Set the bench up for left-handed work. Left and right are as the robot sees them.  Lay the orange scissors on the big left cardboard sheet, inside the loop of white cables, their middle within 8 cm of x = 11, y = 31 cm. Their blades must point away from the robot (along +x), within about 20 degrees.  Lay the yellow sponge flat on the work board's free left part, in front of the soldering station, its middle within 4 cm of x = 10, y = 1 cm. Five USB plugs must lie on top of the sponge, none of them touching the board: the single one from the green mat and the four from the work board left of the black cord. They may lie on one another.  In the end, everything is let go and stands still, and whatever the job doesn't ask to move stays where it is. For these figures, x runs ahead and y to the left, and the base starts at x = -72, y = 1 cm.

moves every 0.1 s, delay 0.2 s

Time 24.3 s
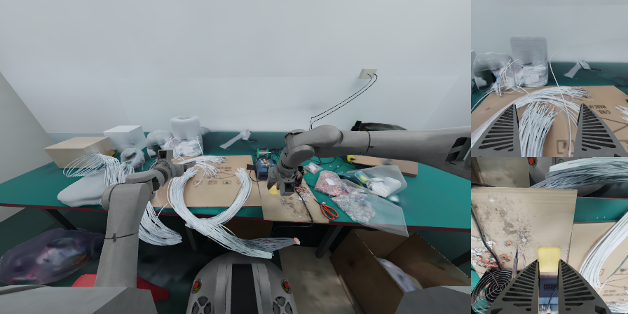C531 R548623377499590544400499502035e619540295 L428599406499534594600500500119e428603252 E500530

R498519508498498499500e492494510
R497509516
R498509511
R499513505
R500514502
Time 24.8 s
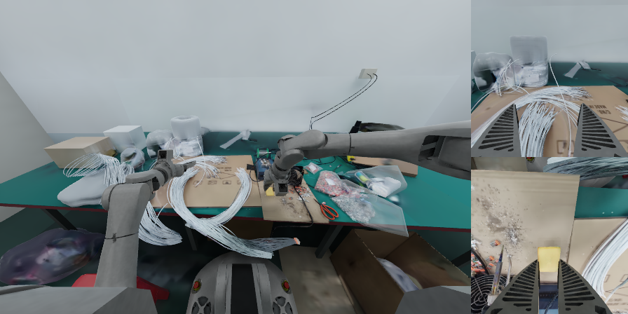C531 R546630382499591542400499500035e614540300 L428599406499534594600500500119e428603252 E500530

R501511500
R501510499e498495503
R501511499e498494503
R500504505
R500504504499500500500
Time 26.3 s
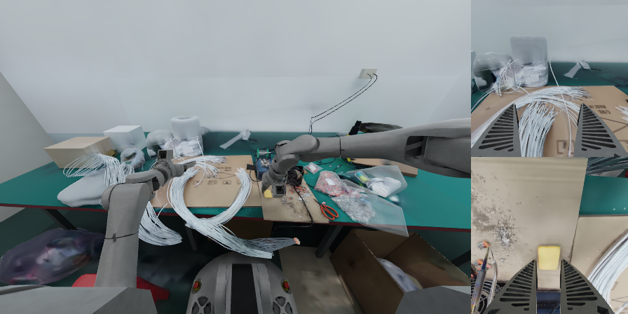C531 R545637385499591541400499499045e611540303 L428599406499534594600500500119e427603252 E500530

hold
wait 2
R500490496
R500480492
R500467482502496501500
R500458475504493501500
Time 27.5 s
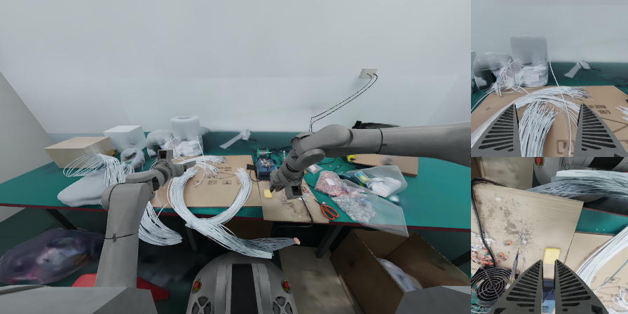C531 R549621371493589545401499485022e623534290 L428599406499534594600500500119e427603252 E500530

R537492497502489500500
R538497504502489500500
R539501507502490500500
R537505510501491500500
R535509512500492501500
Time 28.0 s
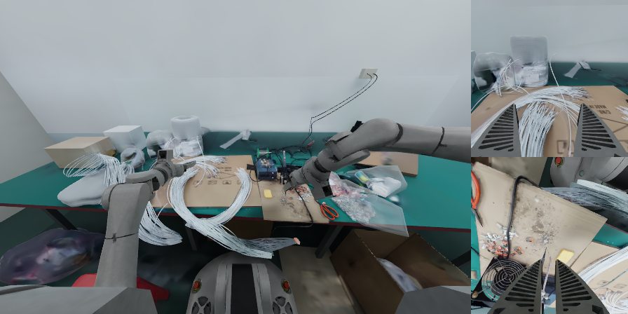C531 R565618370482587547407500465024e631534272 L428599406499534594600500500119e427603252 E500530

R530515516500493500500
R527518518499494500500
R518517518499495500500
R511515518500497500500
R504509511
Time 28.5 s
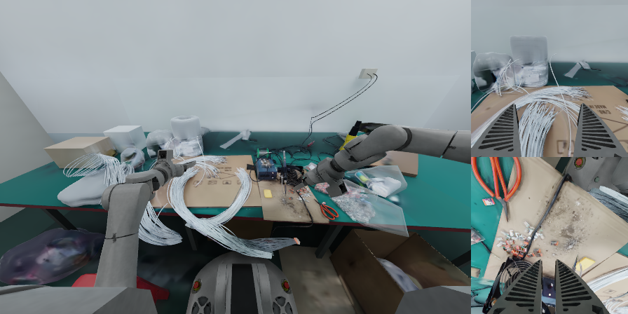C531 R580624377475586544412500452024e632536269 L428599406499534594600500500119e427603252 E500530

R502507507
R503506508500499500500
R503508509
R502508509500498500500
R501505505
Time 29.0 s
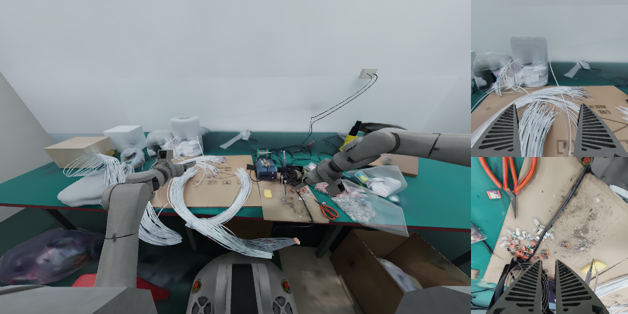C531 R583629382474586543414500449024e631537273 L428599406499534594600500500119e427603252 E500530

R501505505
R501505505
R500506505
R500504504
R500503503e499495505
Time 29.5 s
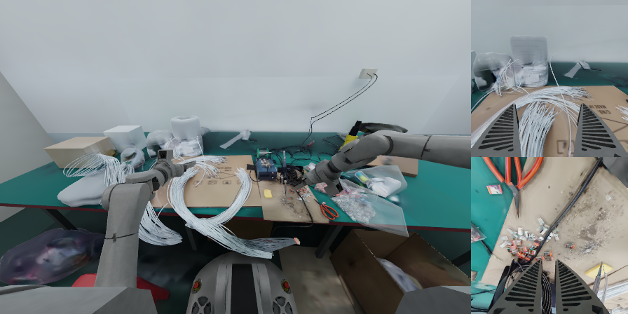C531 R584632385474586543415500448024e630537275 L428599406499534594600500500119e427603252 E500530

R499504503e499495505
R497494511
R498497509
R499500504
R499500502
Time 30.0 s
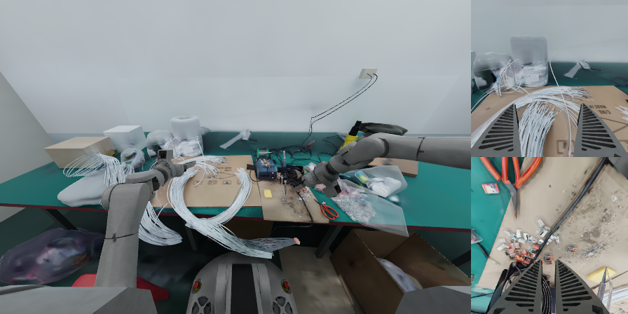C531 R584634386474587543415500448024e630537276 L428599406499534594600500500119e427603252 E500530

hold
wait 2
R498504503499502500500
R497509505499504500500
R497510504
R497510504
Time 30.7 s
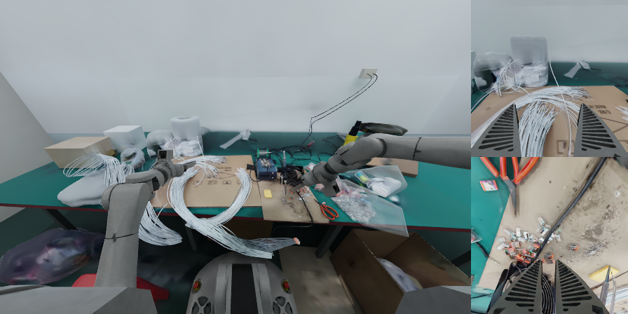C531 R583635387475587543414500449024e629537278 L428599406499534594600500500119e427603252 E500530

R498508503
R498507502
R499504502500501500486
R500502501500501500486
R500500500500500500494
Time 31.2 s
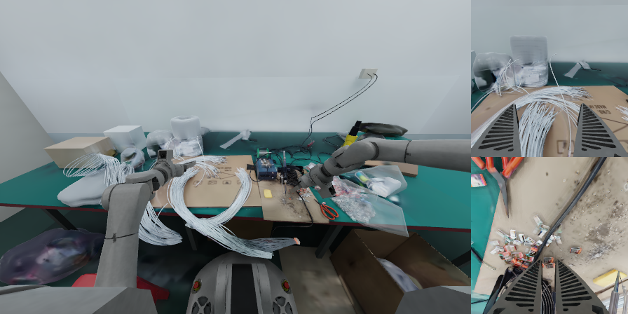C531 R582639388475587543413500451020e628538280 L428599406499534594600500500119e427603252 E500530

R500500500500500501495
R500500500500500501495
R501500500500500500505
R502493499
R502485498
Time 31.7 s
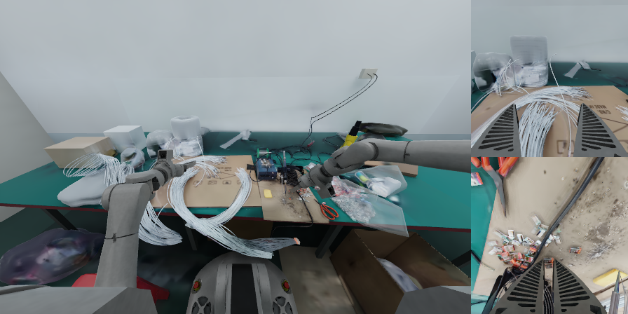C531 R582640389475587543413499451016e628538280 L428599406499534594600500500119e427603252 E500530

R504479495
R504477493
R502484495
R500491499
R499496501
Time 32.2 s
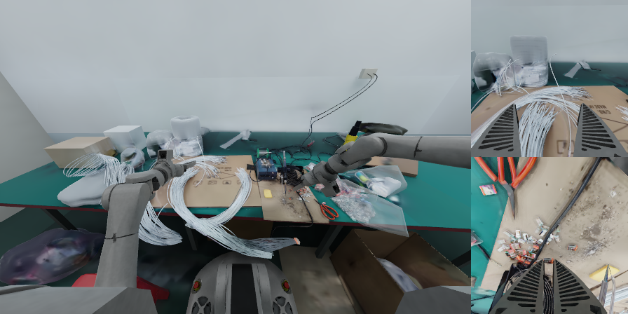C531 R584634386475587543413499451016e629536277 L428599406499534594600500500119e427603252 E500530

R499496501
R499496501
R499498501
hold
hold
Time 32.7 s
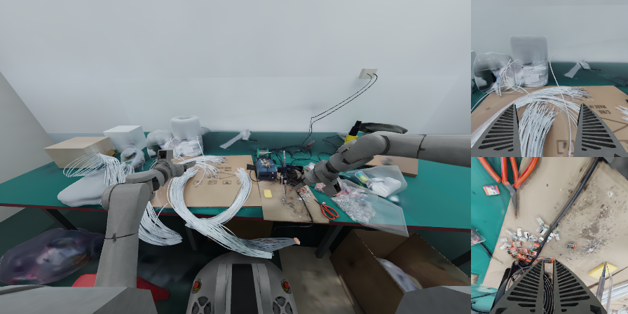C531 R584633386475587543413499451016e630536276 L428599406499534594600500500119e427603252 E500530

R495492493500503500500
R491486485500506500500
R488480480501508500500
R486478479501510500500
R482478480501511500500
R480479481501510500500
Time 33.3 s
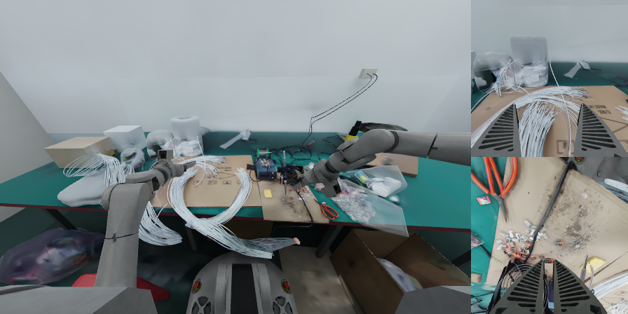C531 R579627380479587545409499459016e631535273 L428599406499534594600500500119e427603252 E500530

R475480486501511500500
R472483490501511500500
R467489495500511500500
R465494498500511500500
R465502506500511500500
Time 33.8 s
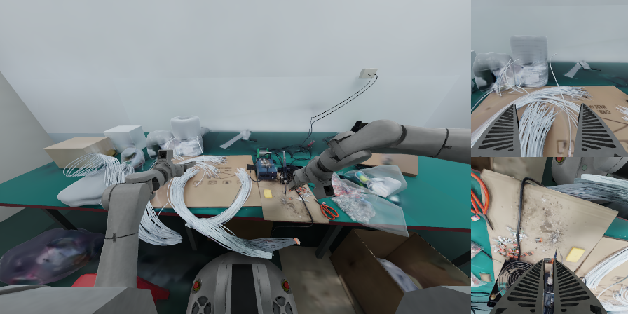C531 R568618371489587549402499478016e631534273 L428599406499534594600500500119e427603252 E500530

R466509509500510500500
R471518514499509500500
R476523518499508500500
R481525521499507500500
R485525520499505500500
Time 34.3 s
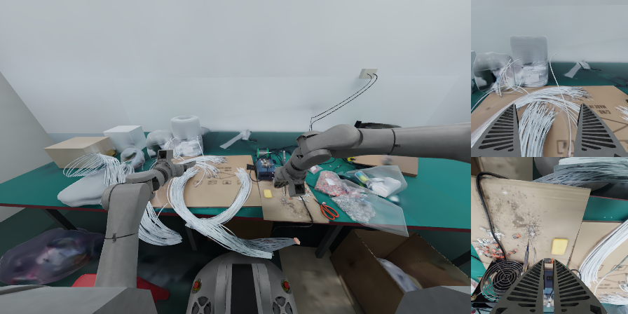C531 R552619377497586551400499496016e624533289 L428599406499534594600500500119e427603252 E500530

R492517513500503500500
R494513509500502500500
R495513512500503500500e489497513
R495513512e489496513
R496508511
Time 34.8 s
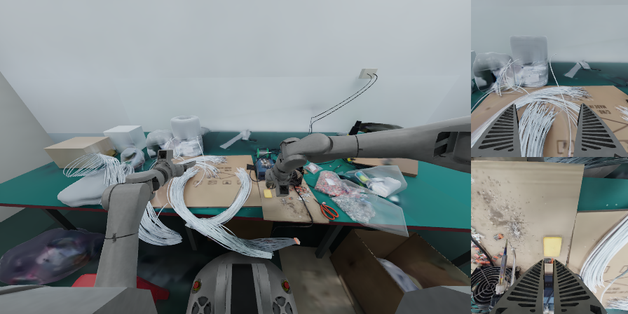C531 R547628384501587550400500502016e616536299 L428599406499534594600500500119e427603252 E500530

R498508509500502500500
R500511507
R500510503
R501509502
R502509502
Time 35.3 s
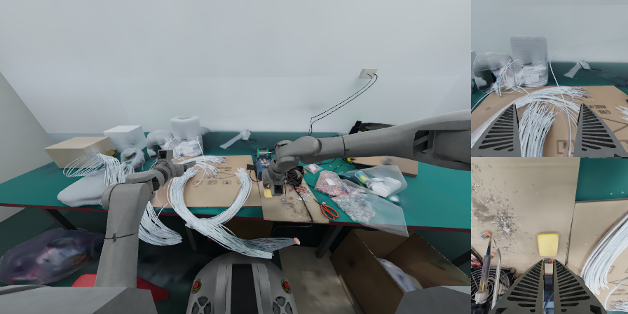C531 R545632389501587550400499504016e613535303 L428599406499534594600500500119e427603252 E500530

R502509502
R502508502e497496503
R502508502e497496503
R501503505
R501504504
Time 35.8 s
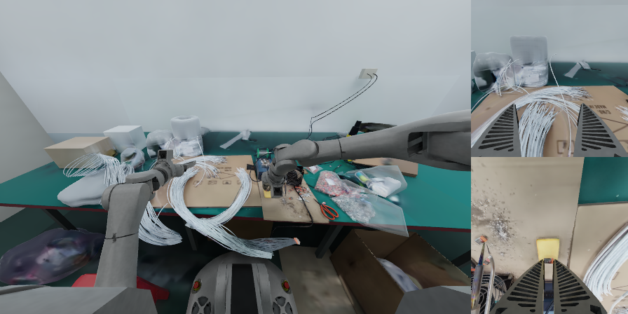C531 R545635389502587549400500504016e612536304 L428599406499534594600500500119e427603252 E500530

R502504502500501500514
R502504501500501500510
R502504500500501500506
R502504499
R502503499
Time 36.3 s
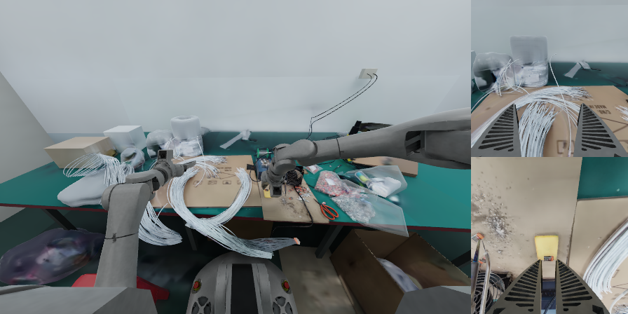C531 R545635390501587550400499504025e611535304 L428599406499534594600500500119e427603252 E500530

R503503500
R502502500
R501502500
hold
hold
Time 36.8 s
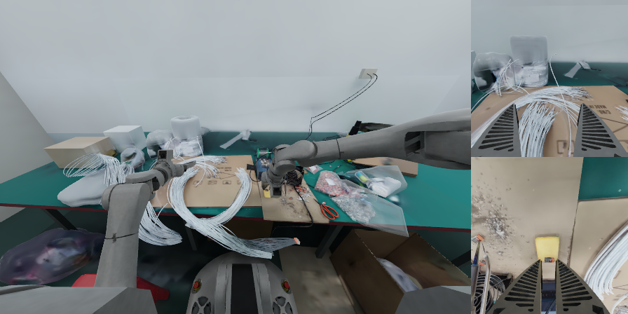C531 R545636390502587550400499505025e611535304 L428599406499534594600500500119e427603252 E500530

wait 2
R501491495
R501482490
R505473481500497500500
R507469474500494500500
R512472472500493500500
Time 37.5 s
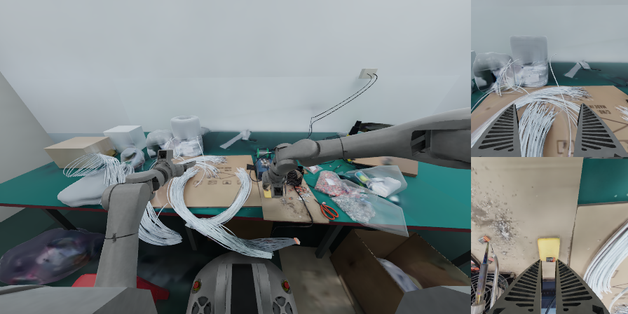C531 R545633387501587550400499504025e613534302 L428599406499534594600500500119e427603252 E500530

R513475475501493500500
R516478477500491500500
R519480477500490500500
R526485482500488500500
R530491485500486500500
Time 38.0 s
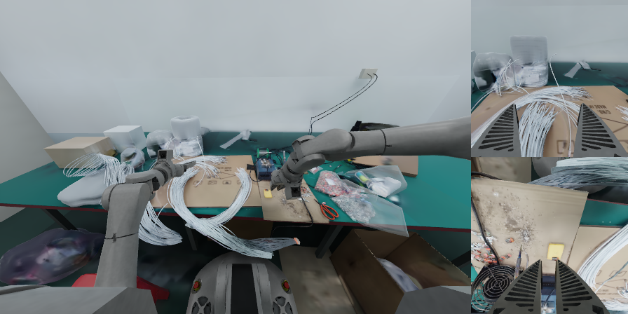C531 R551622374495587549400499491025e624530289 L428599406499534594600500500119e427603252 E500530

R534498491500487499500
R536503494500488500500
R536509499499489500500
R535512501499490500500
R521506502500494500500
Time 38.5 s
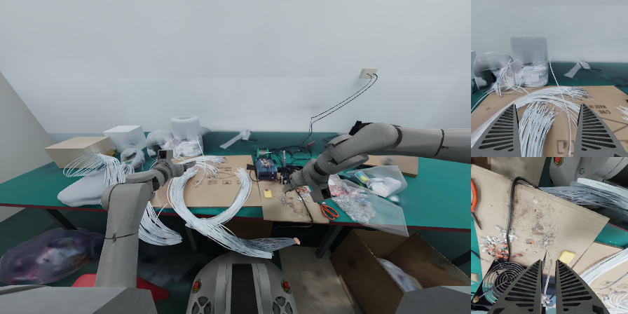C531 R565620369483587547405499467025e631532271 L428599406499534594600500500119e427603252 E500530

R514509501499497500500
R512511505500496500500
R511512505500496499500
R506511503
R502510504500498500500
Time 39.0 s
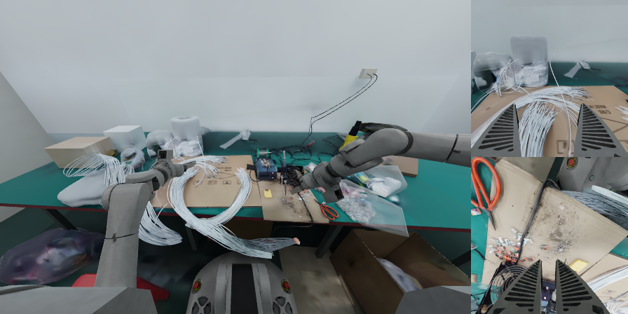C531 R575625372478586545409500458025e632534267 L428599406499534594600500500119e427603252 E500530

R501510505
R500507502e499494503
R500506502e499493504
R499493513
R499498509
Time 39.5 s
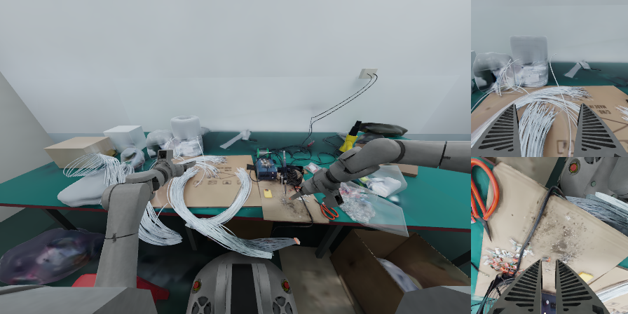C531 R576632371478587543410499456025e632534268 L428599406499534594600500500119e427603252 E500530

R499502503500499500500
R499503502
R499505502
R499505501
R499505501
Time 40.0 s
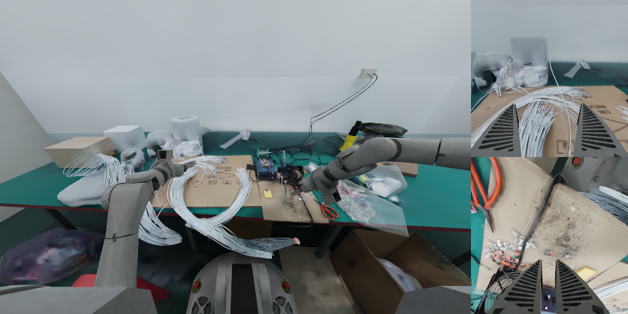C531 R576632374477587545411500455025e632533270 L428599406499534594600500500119e427603252 E500530

R499503501
Re500495502
hold
R499493506
R498495504
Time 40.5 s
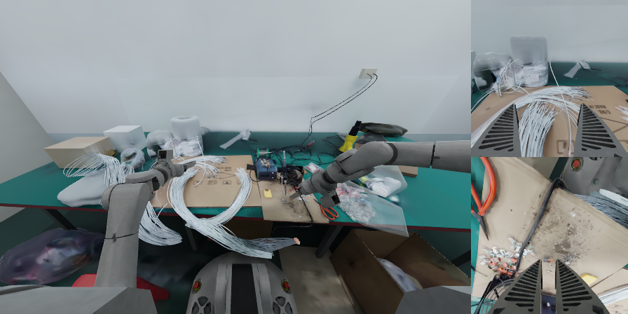C531 R576635373478587543411499455025e632532271 L428599406499534594600500500119e427603252 E500530

R499497502
R499498501
hold
R498505503
R497512506
R497516504
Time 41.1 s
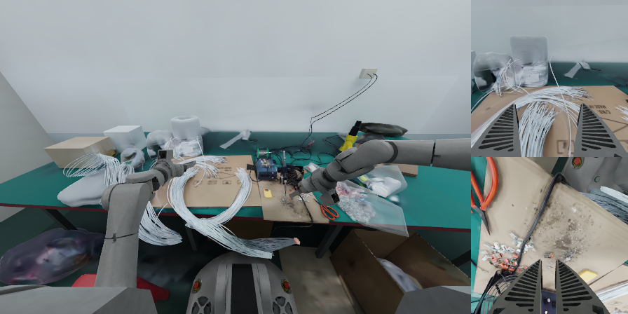C531 R576634375477587545411500455025e631532271 L428599406499534594600500500119e427603252 E500530

R497516501
R499511498499500500485
R500506497499500500485
R500504497499500500494
R500503497
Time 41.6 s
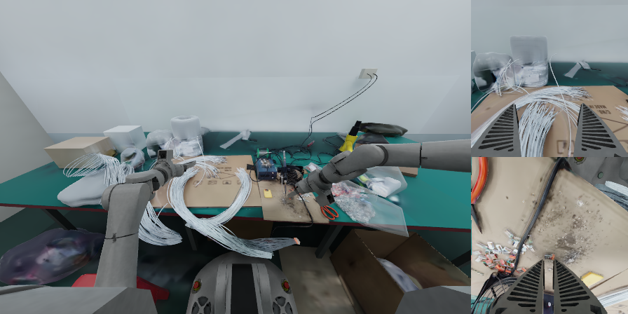C531 R575638378477586545411500455012e631532274 L428599406499534594600500500119e427603252 E500530

R500503497
R500503497
R500503497
R501495497
R501486496
R503480493
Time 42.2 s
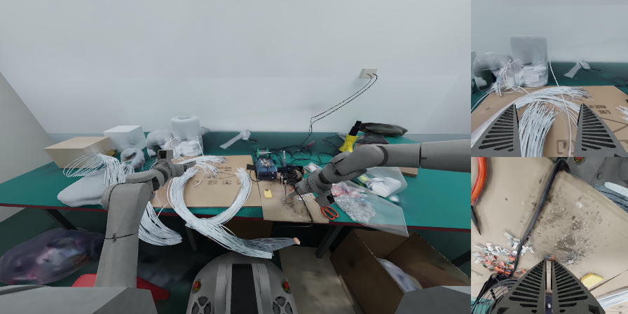C531 R575638377477587545411500455009e631532274 L428599406499534594600500500119e427603252 E500530

R505478492e504493487
R504485497e502493491
R501488504
R500495503
R500498500
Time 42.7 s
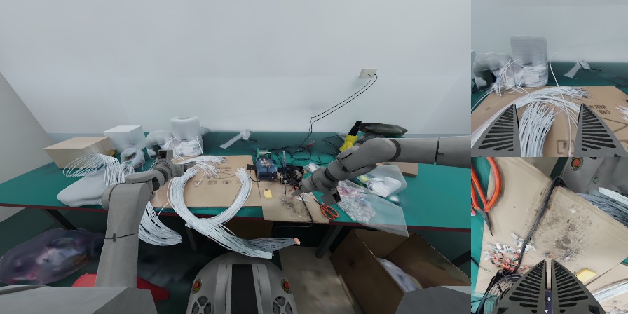C531 R576632374477587544411499455009e632530270 L428599406499534594600500500119e427603252 E500530

hold
hold
hold
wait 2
R499506503500499500516
R498513505500499500516
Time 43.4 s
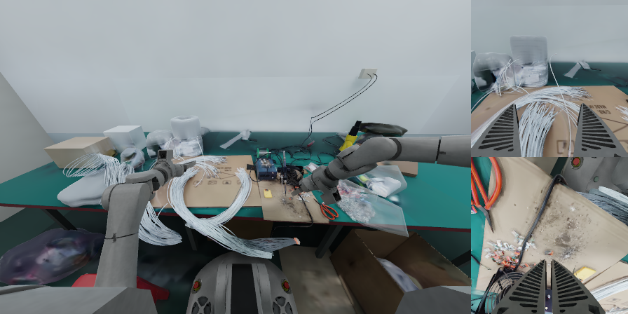C531 R576631374477587544411499455009e632530270 L428599406499534594600500500119e427603252 E500530

R498517506500500500509
R498518504
R498515504
R498512503
R499507502500500500486e499494505
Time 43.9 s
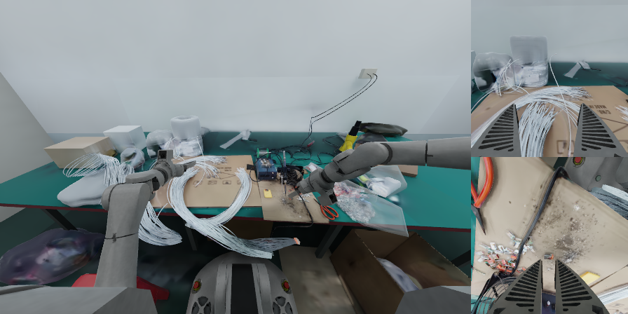C531 R575637376477587544411499454024e631530273 L428599406499534594600500500119e427603252 E500530

R500503501500500500486e499494503
R502499504501501500494
R502500503501501500495
R501500502501501500495
R500500502500500500505
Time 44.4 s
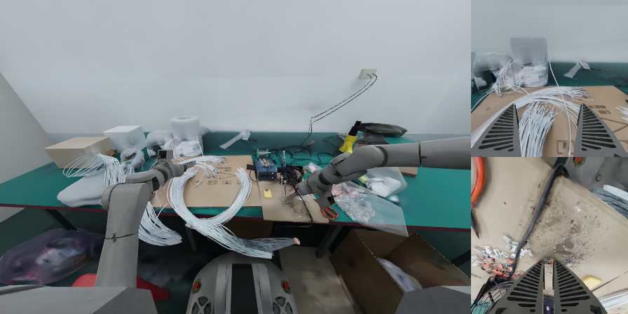C530 R575639376477587544411499454016e630529275 L428599406499534594600500500119e427603252 E500530

R500492500
R501485498
R503481493
R504481490
R504488494
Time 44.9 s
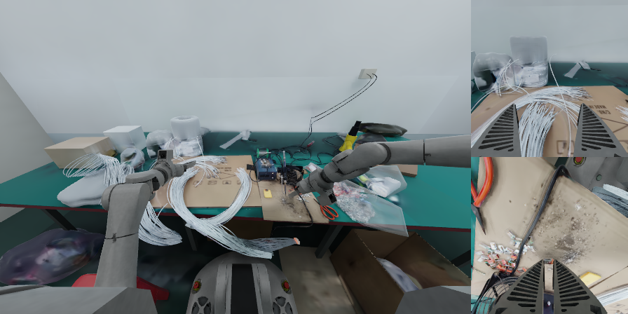C530 R575636376477587544411500454016e631528274 L428599406499534594600500500119e427603252 E500530

R502495499e501495497
R501500499
R499496503
R499498503
hold
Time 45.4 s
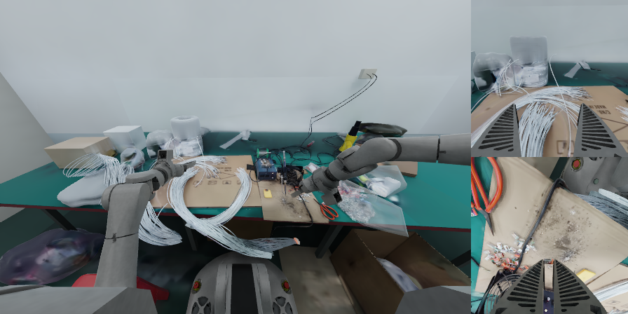C530 R576632374477587544411500454016e632527271 L428599406499534594600500500119e427603252 E500530

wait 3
R497494492499504500500
R493488485498508499500
R485484480497510498500
R480482480497511498500
R473485485497511499500
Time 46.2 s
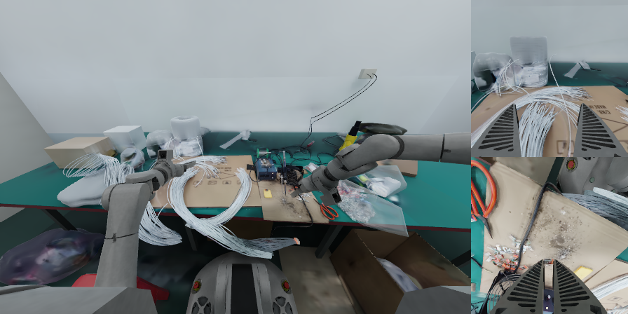C530 R574629370481588544408499462016e632526271 L428599406499534594600500500119e427603252 E500530

R467488494499512499500e492477527
R465496502500512499500e487477537
R466499508501511499500
R469506515502510499500
R472512518502510499500
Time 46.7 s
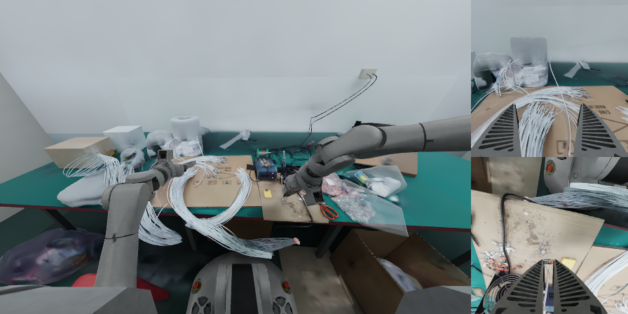C530 R560623367492589544401499484016e628520281 L428599406499534594600500500119e427603252 E500530

R478515522501509500500
R482516523501507500500
R491511515501504499500
R494510510501503499500
R494509513501503499500
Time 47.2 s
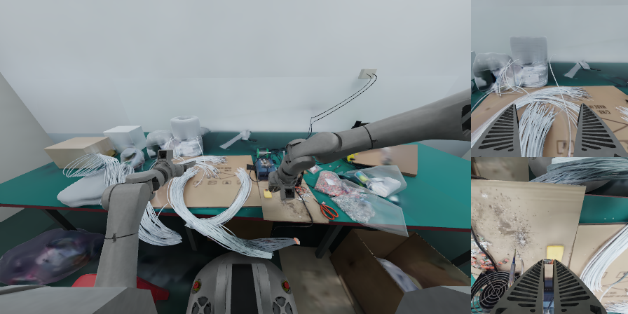C530 R548627378499588548400499499016e617519298 L428599406499534594600500500119e427603252 E500530

R494509512501503500500
R495508509
R497508507500502500500
R497508507
R498507504
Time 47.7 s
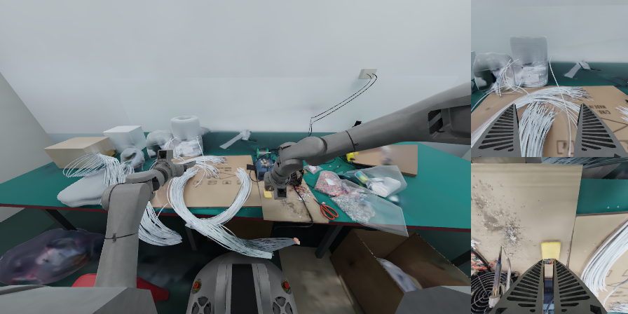C530 R546631383501587550400499504016e613521304 L428599406499534594600500500119e427603252 E500530

R498506503
R499506503
R499506503
R499505502
R499505502
